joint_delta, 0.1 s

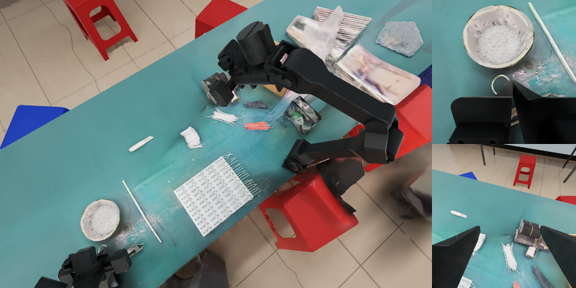R joints -1 69 74 -44 1 -1, 351 -317 294, 77 -2 -64, -1 -100 2, 86. L joints 9 100 61 -28 24 45, 385 300 65, 41 -35 -84, -66 -75 -1, 0. Camera 150 3 785, 18 -27 -95, -84 -55 -1

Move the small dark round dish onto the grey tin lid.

L499490517474502504500
